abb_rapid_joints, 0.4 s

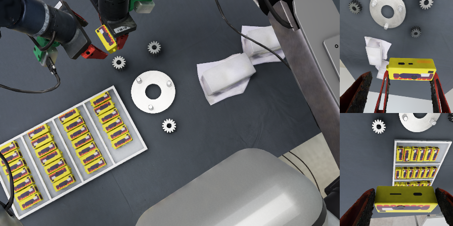R joints 50 167 -111 19 -84 149, 531 -39 293, -9 28 -95, -100 1 10, 60. L joints -51 172 -117 -26 77 -144, 532 -6 315, -10 -43 -90, 99 -1 -10, 86. Camera 217 8 919, 15 -10 -98, -55 -84 0
T_ROB_R: MoveAbsJ [49.8,167.1,-110.6,19.1,-83.7,149.0], vmax, fine, tool0;
T_ROB_R: g_MoveTo 59.9;
T_ROB_L: MoveAbsJ [-51.0,171.6,-117.2,-26.5,76.9,-144.0], vmax, fine, tool0;
T_ROB_L: g_MoveTo 85.8;

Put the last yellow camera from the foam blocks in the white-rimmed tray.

T_ROB_R: MoveAbsJ [50.2,167.0,-110.4,19.4,-84.1,149.0], vmax, fine, tool0;
T_ROB_R: g_MoveTo 47.4;
T_ROB_L: MoveAbsJ [-51.5,171.5,-117.2,-26.9,76.7,-144.1], vmax, fine, tool0;
T_ROB_L: g_MoveTo 86.8;
